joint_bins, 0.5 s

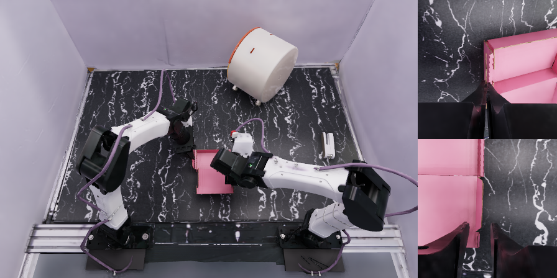R joints 63 82 53 -40 29 57, 186 -68 92, 58 6 -81, 4 -100 -5, 27. L joints -31 105 71 -40 10 -35, 282 83 52, 15 -29 -95, 3 -96 29, 1. Camera -194 11 966, 51 1 -86, 0 -100 -1

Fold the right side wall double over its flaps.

137 129 90 196 164 122 77 128 128 128 128 128 128 2
